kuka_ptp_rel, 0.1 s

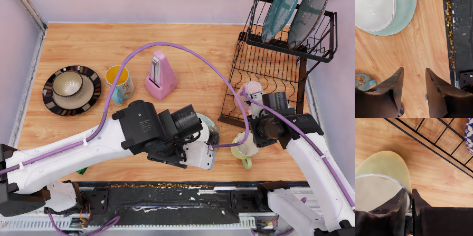R joints 9 62 45 -55 0 -10, 189 -287 94, 31 4 -95, 31 -95 6, 5. L joints -68 95 96 -76 4 36, 127 10 199, 2 -26 -97, -96 25 -9, 30. Camera -28 -12 819, 37 -2 -93, -1 -100 2

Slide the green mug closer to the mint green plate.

R: PTP_REL {A1 0.06, A2 0.04, A3 0.22, A4 -0.08, A5 -0.02, A6 0.16}
R: GRIP(0.0)
L: GRIP(29.9)
